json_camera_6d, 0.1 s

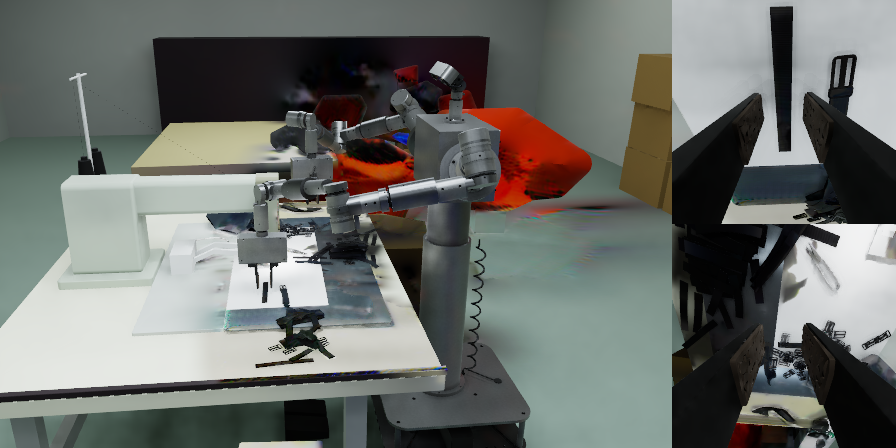R -88 -89 2195, 0 94 34, -97 9 -23, 30. L -223 185 1848, 1 94 35, 100 -3 7, 34. Camera 839, 0 -94 -34
{"right": {"position": [-0.088, -0.089, 2.195], "rotation": [0.250, 0.332, -0.910, -0.968, 0.090, -0.233], "gripper": 0.030}, "left": {"position": [-0.223, 0.185, 1.848], "rotation": [-0.078, -0.346, 0.935, 0.997, -0.032, 0.071], "gripper": 0.034}}

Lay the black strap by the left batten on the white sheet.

{"right": {"position": [-0.088, -0.089, 2.195], "rotation": [0.250, 0.332, -0.910, -0.968, 0.090, -0.233], "gripper": 0.030}, "left": {"position": [-0.223, 0.171, 1.843], "rotation": [-0.085, -0.347, 0.934, 0.996, -0.038, 0.076], "gripper": 0.034}}
